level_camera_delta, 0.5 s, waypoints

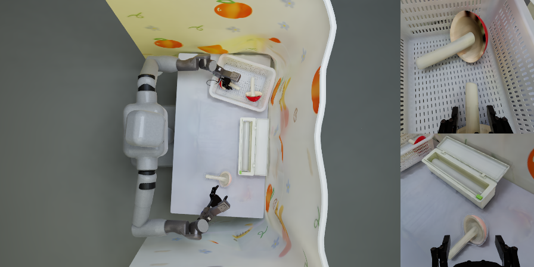R 93 1770 -265, 46 68 57, 64 19 -75, 70. L 170 1941 358, 57 76 -31, -44 -4 -90, 45. Camera 1999, -1 100 3, 100 1 0

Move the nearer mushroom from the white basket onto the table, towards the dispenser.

R500500500 L516521491500500500501
